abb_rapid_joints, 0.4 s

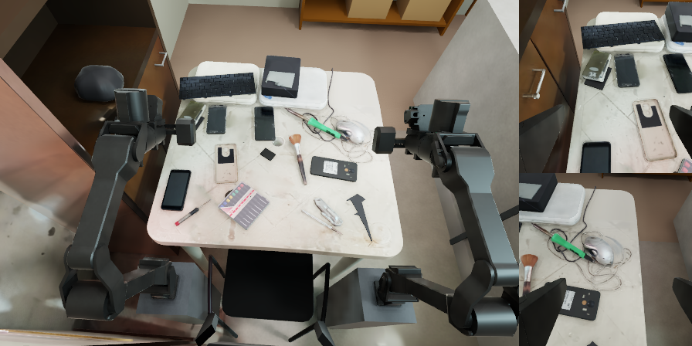R joints 1 69 73 -45 1 -1, 346 -307 277, 76 0 -65, 2 -100 2, 86. L joints -2 70 74 -44 0 0, 354 299 280, 77 -2 -64, -3 -100 0, 86. Camera -116 45 866, 50 1 -87, 3 -100 0
T_ROB_R: MoveAbsJ [0.9,68.8,73.1,-44.8,0.8,-0.7], vmax, fine, tool0;
T_ROB_R: g_MoveTo 86.0;
T_ROB_L: MoveAbsJ [-1.5,69.8,74.0,-43.7,0.1,-0.4], vmax, fine, tool0;
T_ROB_L: g_MoveTo 86.0;

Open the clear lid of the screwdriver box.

T_ROB_L: MoveAbsJ [-12.6,69.9,69.9,-46.3,-2.3,-24.2], vmax, fine, tool0;
